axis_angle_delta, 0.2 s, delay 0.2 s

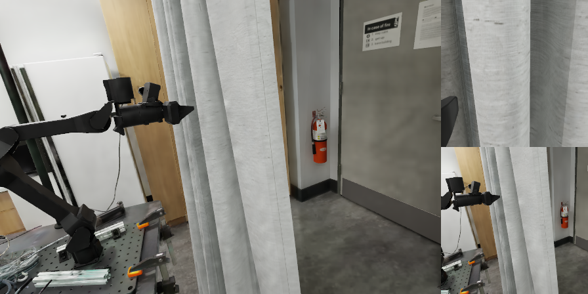R 363 108 383, 91 40 -8, 40 -92 -1, 85. Camera 337 -619 470, 16 94 -31, 96 -21 -16

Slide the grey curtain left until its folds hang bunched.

position: 0.2 0.6 0.5; rotation: 0.33 -0.69 0.64 3.2
